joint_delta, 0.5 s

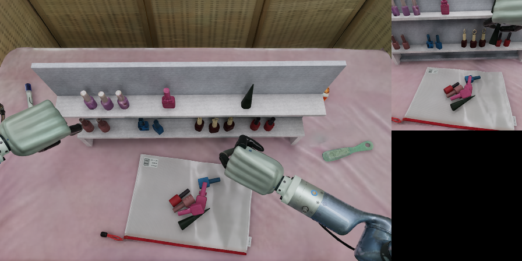R joints 61 -64 -14 -97 -94 72 -54, 420 -125 219, 40 13 -91, 14 97 20, 14, tips -26 97 109, -47 116 132, -43 80 86, -55 81 70, -70 83 57. L joints -60 -42 14 -84 108 62 -13, 434 272 251, 7 -10 -99, 54 -83 12, 24, tips 5 95 116, 22 120 139, 25 80 89, 38 82 73, 54 83 61. Camera 222 -27 857, 36 1 -93, 2 -100 0

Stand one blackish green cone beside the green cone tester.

R498527472783349633585486t500500500 L500500500500500500500507t500500500i500499500
